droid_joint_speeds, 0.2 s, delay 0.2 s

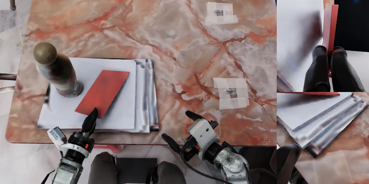R joints 25 -25 -8 -46 14 37 43, 215 -112 427, 66 62 -43, 69 -72 3, 75. L joints 35 12 -3 -35 -95 17 11, 247 114 410, 93 -29 -22, 19 -13 97, 4. Camera 74 -7 1065, 34 0 -94, 1 -100 0

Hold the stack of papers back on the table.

[0.00, 0.00, 0.00, 0.00, 0.00, 0.00, 0.00, 0.00, -0.22, 0.26, -0.01, -0.24, 0.14, 0.09, 0.79, 0.78]
